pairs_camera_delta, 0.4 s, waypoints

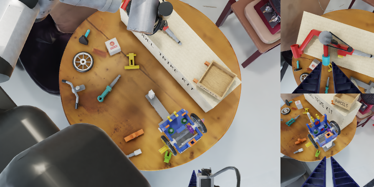R 167 235 1069, -6 -57 82, 100 -6 3, 13. L 20 -237 1160, 6 -13 99, 87 49 1, 26. Camera 1312, 0 -16 -99

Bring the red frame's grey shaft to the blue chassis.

R: position x=+0 y=+0 z=+0 rotation rx=+0.0 ry=+0.0 rz=+0.0 grip=+1 | L: position x=+1 y=-8 z=+0 rotation rx=+0.7 ry=+0.1 rz=+1.0 grip=+1
